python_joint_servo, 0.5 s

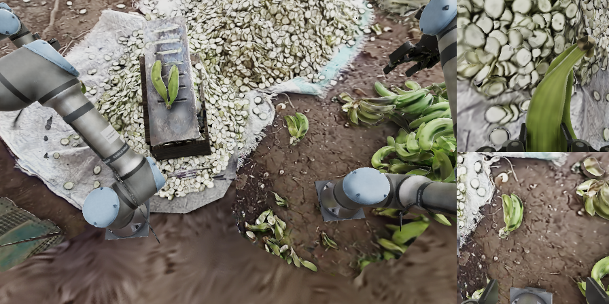R joints -99 -70 -102 -101 105 -10, 315 -535 437, -1 26 -97, 0 -97 -26, 87. L joints -52 -134 -57 -109 92 114, 575 707 193, -42 -29 -86, -87 -15 47, 34. Camera -164 28 1032, 39 -2 -92, -8 -100 -1
right.servo_j([-1.729, -1.216, -1.786, -1.760, 1.829, -0.173])
right.gripper.move(0.087)
left.servo_j([-0.913, -2.344, -0.992, -1.908, 1.598, 1.991])
left.gripper.move(0.034)

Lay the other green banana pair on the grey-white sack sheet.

right.gripper.move(0.088)
left.servo_j([-0.733, -2.559, -1.008, -1.748, 1.665, 2.053])
left.gripper.move(0.001)
